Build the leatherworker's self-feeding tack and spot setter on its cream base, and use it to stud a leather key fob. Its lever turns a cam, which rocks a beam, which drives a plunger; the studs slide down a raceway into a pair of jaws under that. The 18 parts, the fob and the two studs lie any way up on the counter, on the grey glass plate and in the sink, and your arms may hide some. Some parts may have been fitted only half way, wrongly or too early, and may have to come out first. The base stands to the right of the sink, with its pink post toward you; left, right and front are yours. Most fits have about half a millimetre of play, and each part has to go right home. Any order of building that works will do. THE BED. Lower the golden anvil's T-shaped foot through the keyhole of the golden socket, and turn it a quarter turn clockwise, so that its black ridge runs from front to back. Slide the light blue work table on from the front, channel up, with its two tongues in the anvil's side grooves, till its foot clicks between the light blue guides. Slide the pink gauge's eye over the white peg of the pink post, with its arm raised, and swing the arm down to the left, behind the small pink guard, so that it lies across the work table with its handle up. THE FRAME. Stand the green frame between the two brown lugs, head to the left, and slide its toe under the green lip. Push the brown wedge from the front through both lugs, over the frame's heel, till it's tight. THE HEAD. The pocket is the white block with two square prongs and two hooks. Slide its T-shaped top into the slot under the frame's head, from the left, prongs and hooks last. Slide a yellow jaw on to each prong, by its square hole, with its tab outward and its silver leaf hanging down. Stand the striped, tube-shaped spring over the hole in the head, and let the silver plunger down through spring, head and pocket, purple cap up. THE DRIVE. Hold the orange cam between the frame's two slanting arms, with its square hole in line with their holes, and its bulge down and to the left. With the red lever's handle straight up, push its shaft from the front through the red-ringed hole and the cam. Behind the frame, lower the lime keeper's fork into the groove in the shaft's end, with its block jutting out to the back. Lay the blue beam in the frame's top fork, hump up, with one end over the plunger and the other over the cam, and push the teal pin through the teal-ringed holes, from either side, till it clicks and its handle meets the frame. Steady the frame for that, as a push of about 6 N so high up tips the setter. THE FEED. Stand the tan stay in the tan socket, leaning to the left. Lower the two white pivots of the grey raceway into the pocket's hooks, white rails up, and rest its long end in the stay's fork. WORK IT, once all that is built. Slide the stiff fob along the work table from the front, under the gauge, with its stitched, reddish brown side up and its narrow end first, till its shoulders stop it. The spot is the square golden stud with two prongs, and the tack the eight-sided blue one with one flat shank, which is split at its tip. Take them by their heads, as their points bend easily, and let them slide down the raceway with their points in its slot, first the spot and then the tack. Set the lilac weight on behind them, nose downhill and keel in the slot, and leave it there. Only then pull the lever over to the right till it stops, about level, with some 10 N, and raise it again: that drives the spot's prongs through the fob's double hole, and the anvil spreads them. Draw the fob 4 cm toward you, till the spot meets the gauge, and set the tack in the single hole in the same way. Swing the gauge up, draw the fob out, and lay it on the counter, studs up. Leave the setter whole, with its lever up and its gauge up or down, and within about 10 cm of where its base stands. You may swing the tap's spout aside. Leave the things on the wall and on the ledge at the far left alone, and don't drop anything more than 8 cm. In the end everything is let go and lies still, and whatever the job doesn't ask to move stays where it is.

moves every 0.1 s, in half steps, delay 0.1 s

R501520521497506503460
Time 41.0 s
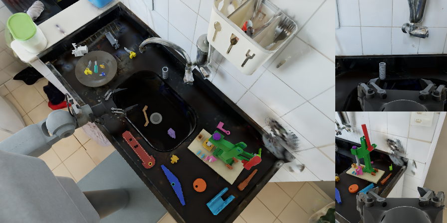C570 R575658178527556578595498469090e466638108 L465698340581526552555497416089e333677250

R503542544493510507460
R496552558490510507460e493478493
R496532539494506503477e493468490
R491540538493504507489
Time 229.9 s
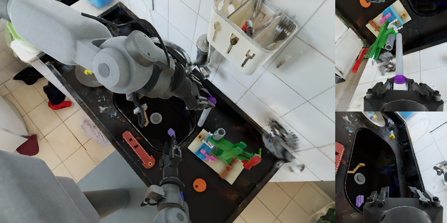C570 R503693293499548588555427541043e536611153 L535630303566575505481510598027e409579348

L535484481507508496490
L529492484504506499490
L529496481506506497490e523478481
L529498478506506497490e522476480
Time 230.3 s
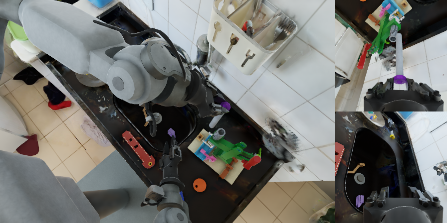C570 R503693293499548588555427541043e536611153 L542628299568573505488504599027e416578344

L523496490506504497490
L520496492
L514498492501502499490
L514498492501502499490e509480486
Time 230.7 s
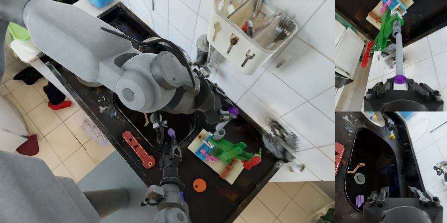C570 R503693293499548588555427541043e536611153 L547627296569572506491501600027e419575341

L514500492503502497490e508476485
L514496495
L513498493503502500490
L509496497
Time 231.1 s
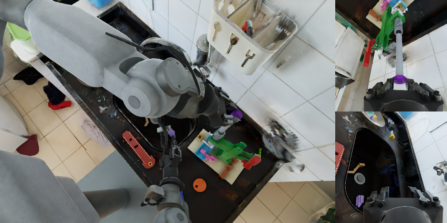C570 R503693293499548588555427541043e536611153 L549628294569572506493499600027e421572339

L504496502
L503496503
L501496501
L501496501
hold
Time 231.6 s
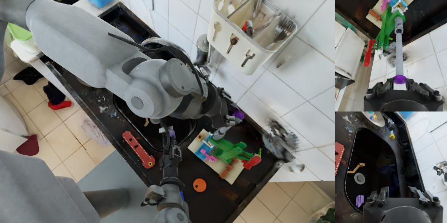C570 R503693293499548588555427541043e536611153 L550627293569572506493499600027e422572339

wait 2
L500504500
L499510501
L499516501
L497520500499500499490
L497518497e496494498
